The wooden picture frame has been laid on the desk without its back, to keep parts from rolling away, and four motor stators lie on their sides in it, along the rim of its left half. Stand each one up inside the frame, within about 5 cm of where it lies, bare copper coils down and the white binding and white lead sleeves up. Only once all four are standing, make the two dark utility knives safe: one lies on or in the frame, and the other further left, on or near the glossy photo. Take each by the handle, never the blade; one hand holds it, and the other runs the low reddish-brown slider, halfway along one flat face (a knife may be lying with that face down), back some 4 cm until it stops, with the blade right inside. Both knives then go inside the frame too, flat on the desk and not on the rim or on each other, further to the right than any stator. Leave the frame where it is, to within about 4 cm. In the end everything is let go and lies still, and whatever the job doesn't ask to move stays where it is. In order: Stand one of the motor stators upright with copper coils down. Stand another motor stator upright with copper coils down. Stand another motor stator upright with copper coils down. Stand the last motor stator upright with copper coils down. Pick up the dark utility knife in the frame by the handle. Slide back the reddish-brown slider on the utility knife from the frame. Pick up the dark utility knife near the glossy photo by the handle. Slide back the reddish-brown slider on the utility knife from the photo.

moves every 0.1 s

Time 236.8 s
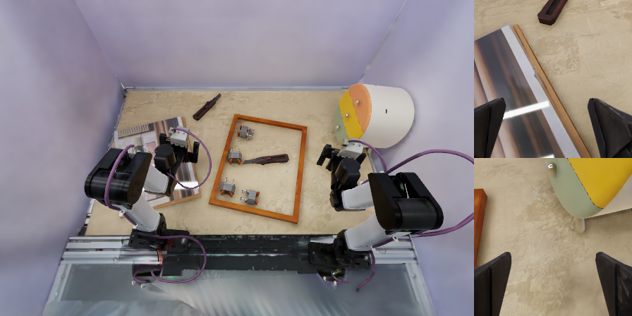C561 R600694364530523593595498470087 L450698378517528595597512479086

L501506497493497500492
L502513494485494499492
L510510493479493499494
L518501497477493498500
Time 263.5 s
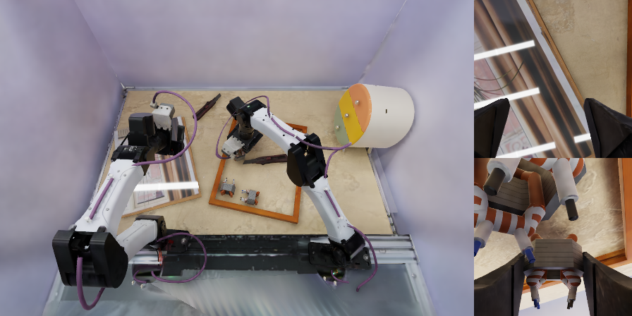C561 R515706389495599516422486561055 L444673363516565574598499479078

R509499497499497495490
R509502496499497495490
R509505495499497495490
R509504495499498495490
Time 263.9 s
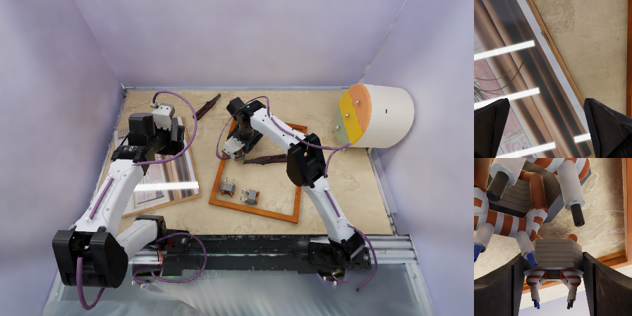C561 R515707389495599516422486561055 L444673363516565574598499479078

R509503495499498495490
R509501496498498496490
R509501496498498496490
R509501496498498496490
R509501496498498496490
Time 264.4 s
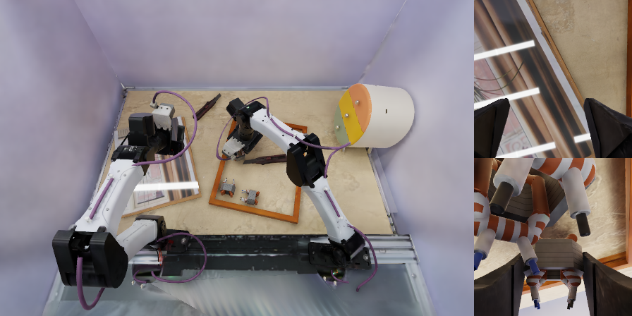C561 R515708389496599517421486560055 L444673363516565574598499479078

R509501495498499496490
R508501495498499496490
R507501495499500497490
R505500496
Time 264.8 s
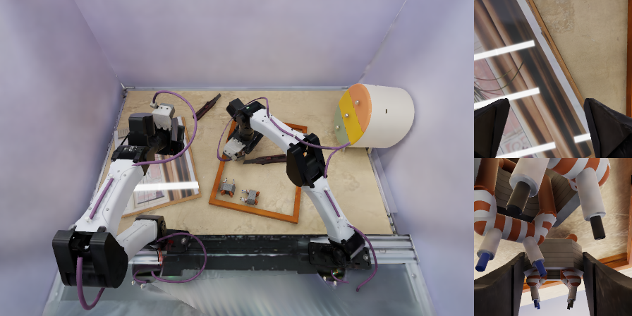C561 R516708389497599517420488559055 L444673363516565574598499479078

R504500496
R503500496
R503500496
R503500496
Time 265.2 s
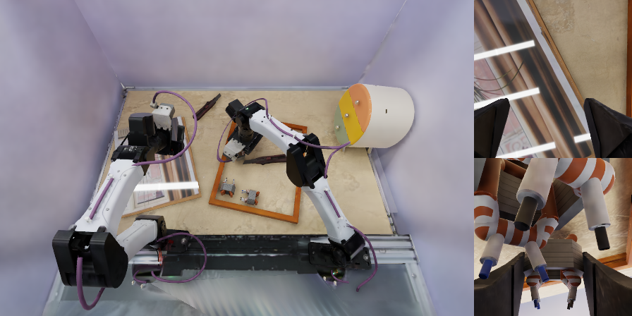C561 R516708389498598518419488558055 L444673363516565574598499479078

R503500496
R503500496
R503499497
R502499497
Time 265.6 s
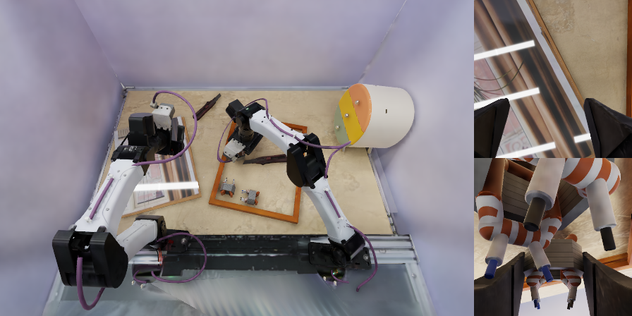C561 R516708389499598518419489558055 L444673363516565574598499479078

R502499498
R502500498
R502499498
hold
hold
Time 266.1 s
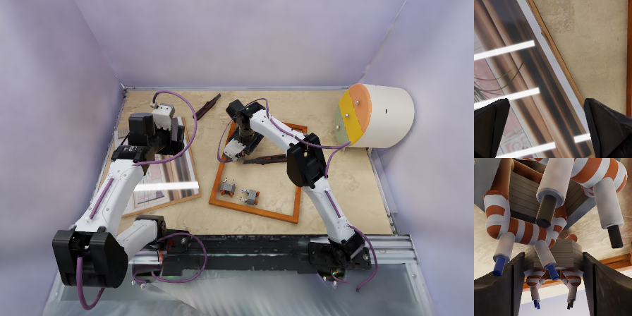C561 R517708388499599517420490558055 L444673363516565574598499479078

hold
hold
R498499501
R498499502
R498499502
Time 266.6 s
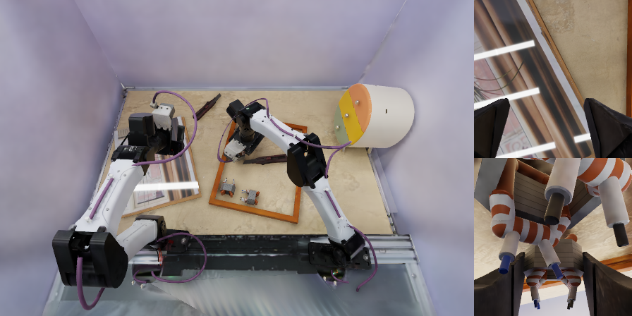C561 R517708388500599516420490559055 L444673363516565574598499479078

R498499502500500501524
R498499502500500501524
R498499502500500501523
R495498506503499502500
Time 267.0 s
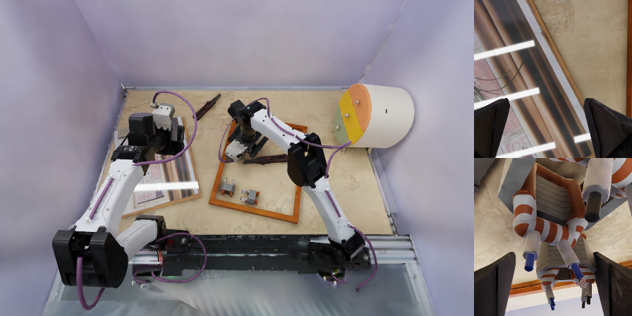C561 R519708386501599512420493560078 L444673363516565574598499479078

R491497509505499502500
R492498508504499502500
R493498507504499502500
R495489504503499501500
R498482499501499499500
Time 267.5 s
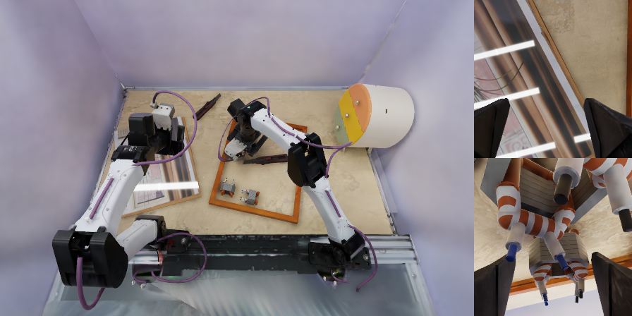C561 R518707388499599515421490560078 L444673363516565574598499479078

R501467495501503498500
R503456491501507497500
R506463481500515496500
R505473472499520495500
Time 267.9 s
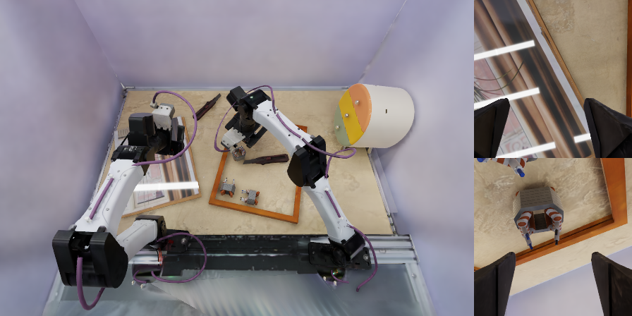C561 R516693390495598521424483563078 L444673363516565574598499479078

R506492456496524492500
R506496447495526492500
R507496458496520493500
R508492458497521494500
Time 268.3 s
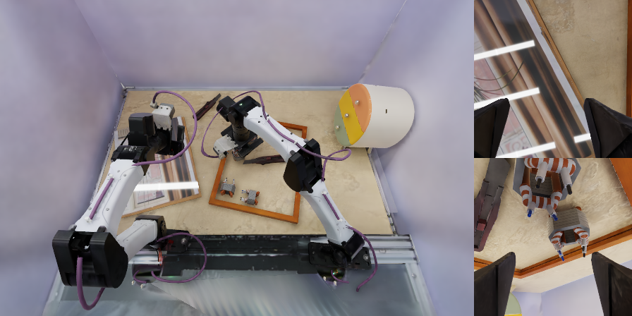C561 R514693377505599516439490578078 L444673363516565574598499479078

R509487458499523495500
R511488465499520495500
R511489459499521494500
R507490454499522494500
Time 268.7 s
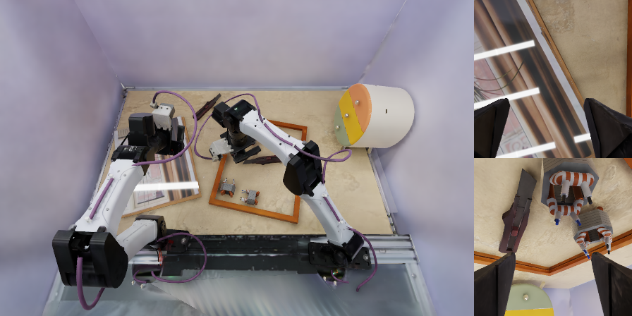C561 R514692370509599514452492588078 L444673363516565574598499479078

R508493460498518494500
R508493456498519494500
R508494454498521494500
R511494460498519494500
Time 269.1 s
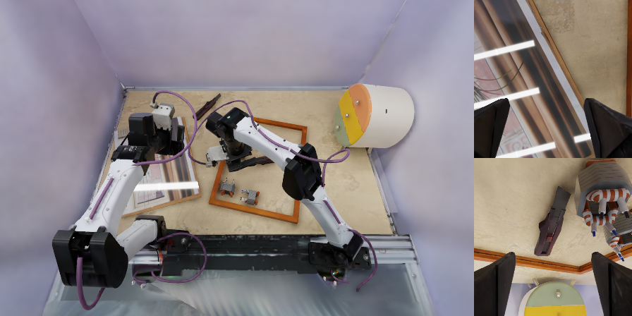C561 R514693359515598510468495595078 L444673363516565574598499479078

R509494456498520494500
R508495452498521494500
R509495458498518495500
R508496454497520494500
